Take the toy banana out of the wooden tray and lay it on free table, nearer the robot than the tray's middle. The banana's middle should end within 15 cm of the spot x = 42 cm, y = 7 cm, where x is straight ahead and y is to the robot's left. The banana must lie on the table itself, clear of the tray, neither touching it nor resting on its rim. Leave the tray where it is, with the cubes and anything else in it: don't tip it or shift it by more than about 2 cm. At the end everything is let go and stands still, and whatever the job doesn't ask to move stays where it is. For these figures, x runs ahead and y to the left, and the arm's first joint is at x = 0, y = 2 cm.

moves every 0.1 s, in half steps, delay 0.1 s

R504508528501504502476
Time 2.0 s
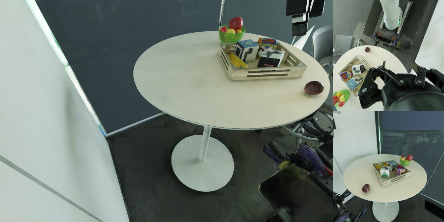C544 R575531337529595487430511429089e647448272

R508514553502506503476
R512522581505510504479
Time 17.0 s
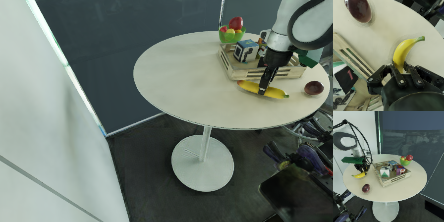C544 R593602377500600500436500423035e635453307

R501502509
R502502503
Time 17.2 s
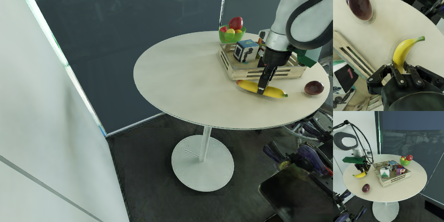C544 R593602378500600500436500423035e634453308

hold
hold
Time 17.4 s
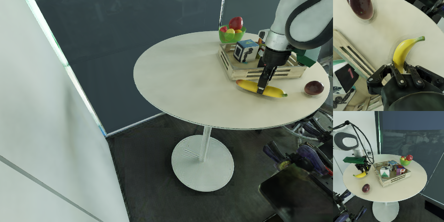C544 R593602379500600500436500423035e634453308

hold
hold
R501500497499502498540
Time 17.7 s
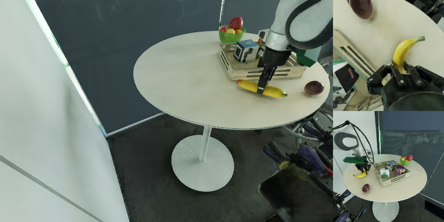C544 R593602379500600500436500423035e634453308

R501500497499502498540
R501500497499502498540
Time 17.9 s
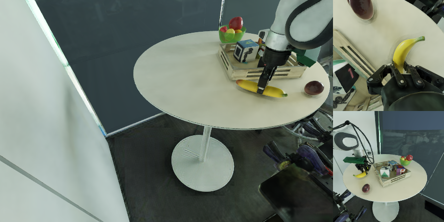C544 R593602379500600500437500423039e634453308

R501498497500502500532
R499498498500502500523
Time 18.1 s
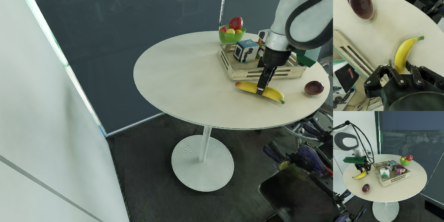C544 R593602379500600500437500423058e634453308

R499498498500502500514
R499498498500502500505
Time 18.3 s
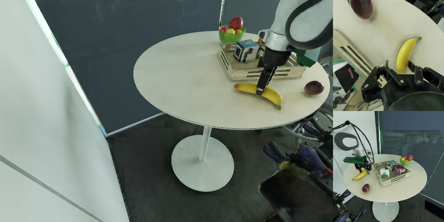C544 R593602379500600500437500423074e634453308

hold
hold
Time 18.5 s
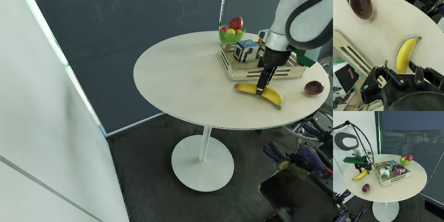C544 R593602379500600500436500423076e634453308

hold
hold
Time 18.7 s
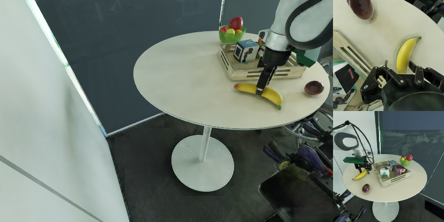C544 R593602379500600500436500423076e634453308

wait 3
R499474498
R499448498
R502402499
R502364499
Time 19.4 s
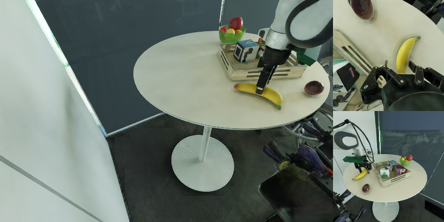C544 R593600379500600501436501423076e635453306

R502346496
R500342493
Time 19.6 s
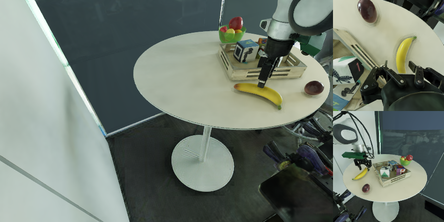C544 R593591380501600501436501423076e637451301

R500388488
R499436487
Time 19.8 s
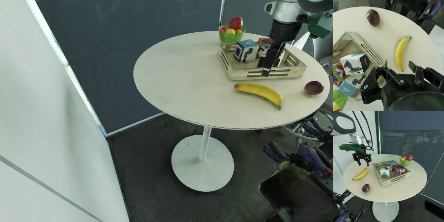C544 R593580381502600502435502424076e640449293

R498476485495496503500
R496498486493496504500
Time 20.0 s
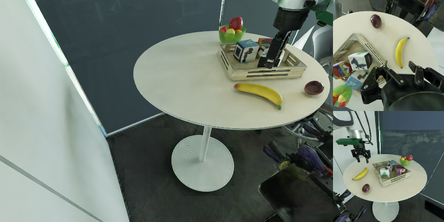C544 R593574380502600503435503424076e642448289

R497504490495498503500
R497502495
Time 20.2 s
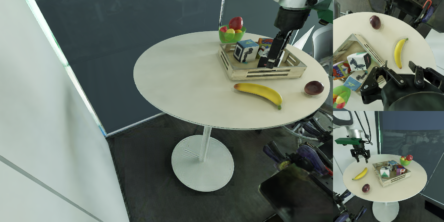C544 R593574379501600501436501423076e642448288

hold
hold
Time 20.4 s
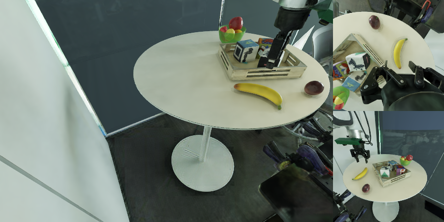C544 R593574379500600500436500423076e642448288

hold
hold
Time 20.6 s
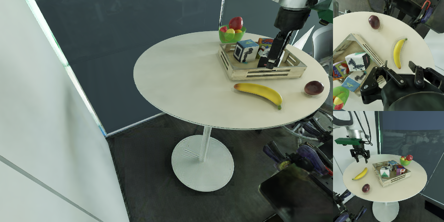C544 R593574379500600500436500423076e642448288

hold
hold
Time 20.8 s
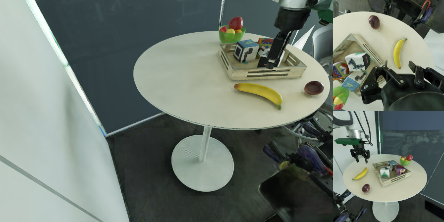C544 R593574379500600500436500423076e642448288

hold
hold
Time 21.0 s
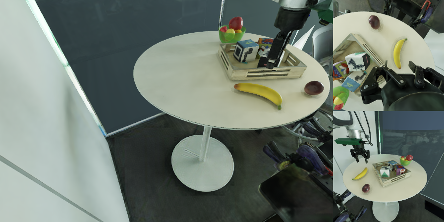C544 R593574379500600500436500423076e642448288

hold
hold
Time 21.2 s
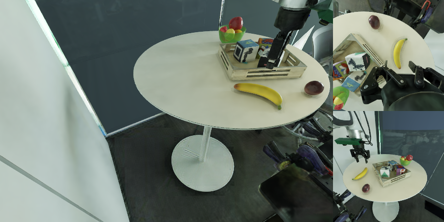C544 R593574379500600500436500423076e642448288

hold
hold
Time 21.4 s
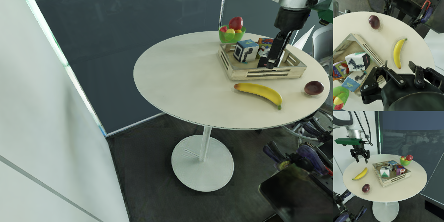C544 R593574379500600500436500423076e642448288

hold
hold
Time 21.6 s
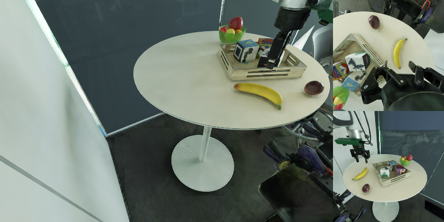C544 R593574379500600500436500423076e642448288

done
